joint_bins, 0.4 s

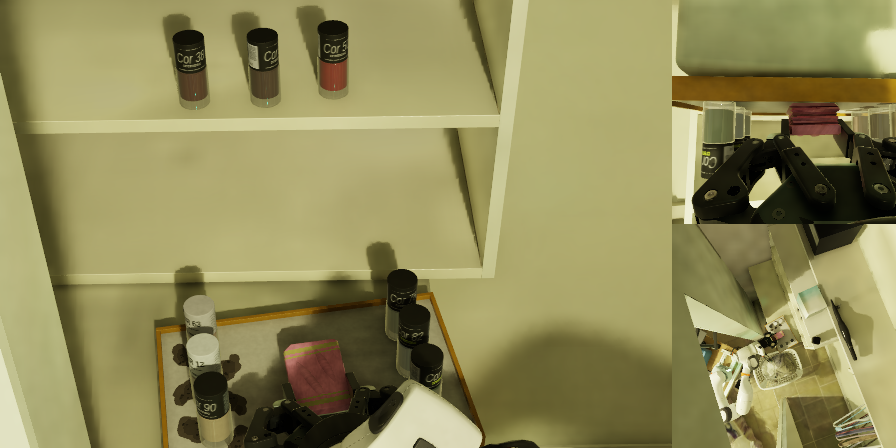R joints -23 70 108 -127 -123 126 70, 610 -316 849, 78 -48 -40, 52 86 -1, 48. Camera 169 65 1504, 57 -52 -63, -68 -74 -1

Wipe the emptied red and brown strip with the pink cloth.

128 126 134 130 136 125 124 25
